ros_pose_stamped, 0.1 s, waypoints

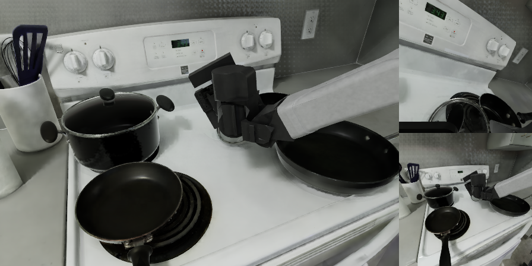R 575 199 131, 91 -41 -9, -32 -83 46, 74. Camera 76 494 416, 78 -31 -54, -38 -92 -2
pose: {position: {x: 0.5752, y: 0.1989, z: 0.1311}, orientation: {x: 0.738, y: 0.022, z: 0.607, w: 0.294}}
gripper: {position: 0.0740}

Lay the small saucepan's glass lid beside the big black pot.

pose: {position: {x: 0.5705, y: 0.1970, z: 0.0921}, orientation: {x: 0.750, y: 0.044, z: 0.581, w: 0.311}}
